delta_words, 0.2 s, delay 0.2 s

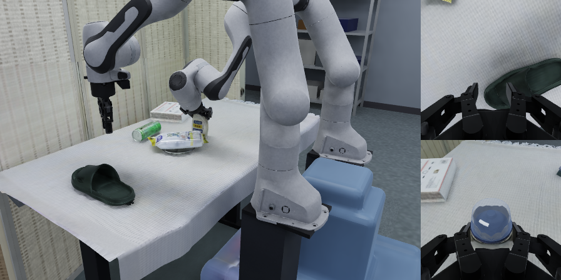R -41 473 1457, 22 64 74, 95 2 -30, 56. L -343 396 1108, 0 100 0, 42 0 -91, 45. Camera 573, 0 37 93, 100 0 0

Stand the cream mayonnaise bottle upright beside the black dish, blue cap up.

R up 1 away 2 tipaway 0 close 33 L right 0 tipaway 0
